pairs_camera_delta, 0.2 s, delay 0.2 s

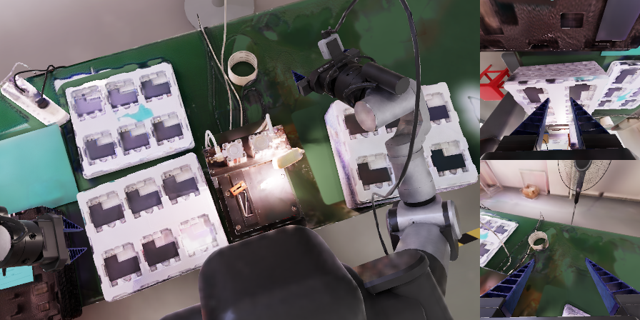R 179 -248 984, -44 -53 73, 83 -54 12, 103. L -376 187 916, 25 17 95, -29 -92 24, 45. Camera 1085, 0 -26 -97

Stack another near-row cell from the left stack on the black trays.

L: position x=+59 y=+12 z=+5 rotation rx=+0.0 ry=-0.2 rz=-0.4 grip=-1
